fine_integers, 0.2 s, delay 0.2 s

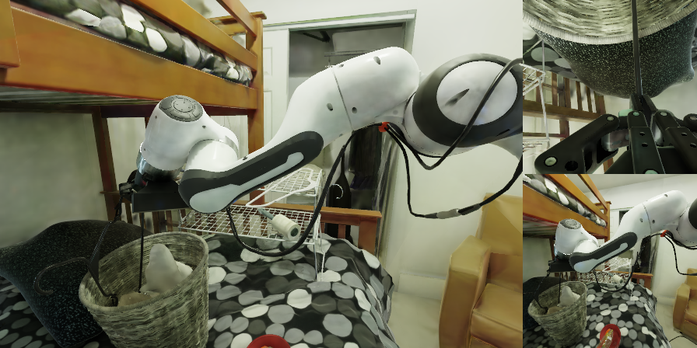R 751 485 375, 71 17 -68, -11 98 14, 7. Camera 57 534 590, 84 -49 -22, -50 -86 0
75057,48480,37465,-592,23341,2165,685

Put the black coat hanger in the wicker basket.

78112,49386,34186,-1625,23968,2727,45
